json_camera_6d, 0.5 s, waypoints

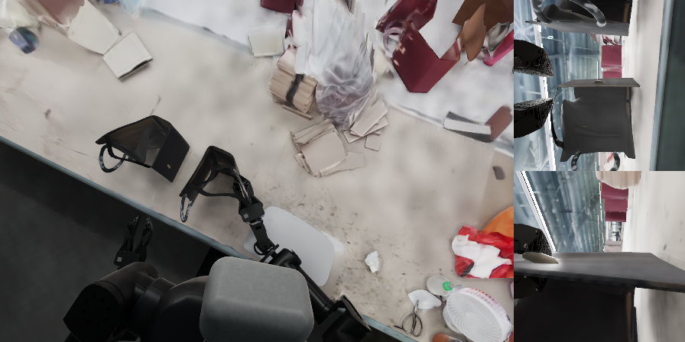R -67 27 998, -38 -89 27, -93 37 -6, 9. L -399 169 961, 18 -93 31, -98 -17 6, 27. Camera 1117, 0 -32 -95
{"right": {"position": [-0.067, 0.027, 0.998], "rotation": [0.051, 0.274, 0.960, -0.925, 0.374, -0.058], "gripper": 0.009}, "left": {"position": [-0.399, 0.169, 0.961], "rotation": [0.004, 0.314, 0.949, -0.983, -0.174, 0.062], "gripper": 0.027}}

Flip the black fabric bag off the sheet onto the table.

{"right": {"position": [-0.070, 0.024, 0.998], "rotation": [0.076, 0.257, 0.963, -0.920, 0.391, -0.032], "gripper": 0.000}, "left": {"position": [-0.399, 0.169, 0.960], "rotation": [0.003, 0.313, 0.950, -0.983, -0.174, 0.061], "gripper": 0.028}}
